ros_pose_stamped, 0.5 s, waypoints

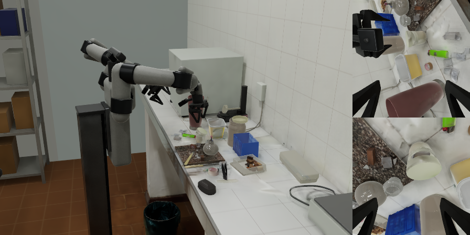R 429 -11 151, 11 -12 -99, 74 67 0, 74. L 303 187 223, 45 -67 -59, -40 44 -80, 78. Camera -368 -1632 814, 35 87 -34, 93 -38 0
right_pose: {position: {x: 0.4286, y: -0.0107, z: 0.1510}, orientation: {x: 0.402, y: 0.912, z: -0.031, w: 0.073}}
right_gripper: {position: 0.0740}
left_pose: {position: {x: 0.3029, y: 0.1865, z: 0.2227}, orientation: {x: -0.297, y: 0.841, z: -0.439, w: 0.111}}
left_gripper: {position: 0.0776}

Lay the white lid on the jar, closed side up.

right_pose: {position: {x: 0.4629, y: -0.0093, z: 0.1126}, orientation: {x: 0.400, y: 0.907, z: 0.016, w: -0.129}}
right_gripper: {position: 0.0753}
left_pose: {position: {x: 0.3029, y: 0.1865, z: 0.2227}, orientation: {x: -0.296, y: 0.841, z: -0.440, w: 0.111}}
left_gripper: {position: 0.0791}
